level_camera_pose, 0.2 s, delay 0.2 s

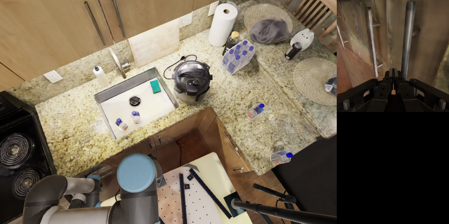R -544 1385 52, -7 67 74, -34 -71 61, 1. Camera 1458, 0 93 36, 100 0 0
R364846263493567574466429561001

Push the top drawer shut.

R363847265493566575467427560000
